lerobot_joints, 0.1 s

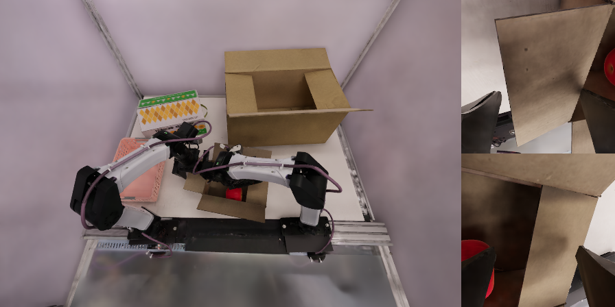R joints 67 107 81 -79 35 63, 169 -87 102, 45 -43 -78, 3 -87 49, 86. L joints -32 84 60 -53 10 -24, 203 138 99, 10 -24 -97, -14 -97 22, 86. Camera -128 -5 838, 50 -1 -87, -2 -100 -1
{"right_j1.pos": 67.3, "right_j2.pos": 107.3, "right_j3.pos": 80.8, "right_j4.pos": -79.0, "right_j5.pos": 35.0, "right_j6.pos": 63.4, "right_grip.pos": 99, "left_j1.pos": -31.6, "left_j2.pos": 84.2, "left_j3.pos": 59.7, "left_j4.pos": -52.7, "left_j5.pos": 9.9, "left_j6.pos": -24.1, "left_grip.pos": 99}

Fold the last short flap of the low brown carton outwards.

{"right_j1.pos": 68.5, "right_j2.pos": 107.7, "right_j3.pos": 82.7, "right_j4.pos": -82.7, "right_j5.pos": 39.4, "right_j6.pos": 65.2, "right_grip.pos": 100, "left_j1.pos": -31.9, "left_j2.pos": 86.7, "left_j3.pos": 55.6, "left_j4.pos": -45.8, "left_j5.pos": 10.5, "left_j6.pos": -23.1, "left_grip.pos": 100}
